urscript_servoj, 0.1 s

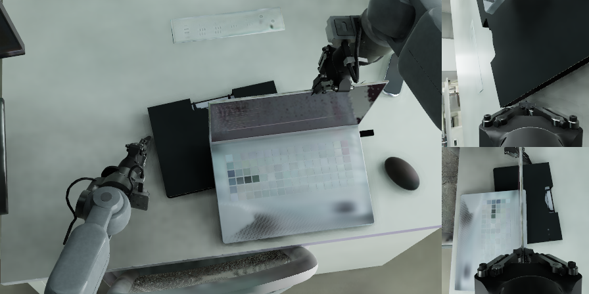R joints 50 56 -111 53 55 -2 -69, 644 -286 293, 7 26 -96, 100 -2 7, 5. L joints 24 -78 17 -44 58 -2 11, 725 63 13, 76 -35 -55, -50 23 -84, 0. Camera 177 -24 1247, 37 -6 -93, -16 -99 0
servoj([0.8780, 0.9690, -1.9440, 0.9165, 0.9600, -0.0324, -1.2037]) # right
rq_move(242) # right
servoj([0.4186, -1.3549, 0.3011, -0.7624, 1.0104, -0.0266, 0.1853]) # left
rq_move(255) # left

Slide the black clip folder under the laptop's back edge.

rq_move(255) # right
servoj([0.4904, -1.2677, 0.3605, -0.9470, 0.9526, 0.0632, 0.2107]) # left
